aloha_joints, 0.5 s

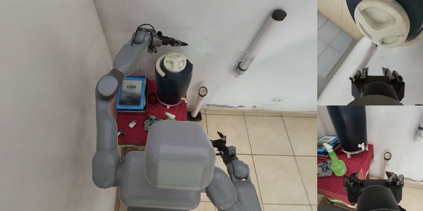R joints 44 -61 -107 138 42 -20 -17, 300 -325 213, 78 24 -58, 27 -96 -3, 89. L joints -42 -81 81 -32 64 -38 -42, 765 -110 534, 29 -87 -40, 74 47 -48, 48. Camera -43 2 1305, 44 3 -90, 5 -100 0
[-0.738, -1.418, 1.407, -0.562, 1.116, -0.657, -0.730, 0.54, 0.776, -1.058, -1.874, 2.402, 0.732, -0.345, -0.294, 1.00]

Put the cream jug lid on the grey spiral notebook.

[-0.851, -1.351, 1.617, -0.660, 1.367, -0.466, -0.992, 0.52, 0.776, -1.058, -1.874, 2.402, 0.732, -0.345, -0.294, 1.00]
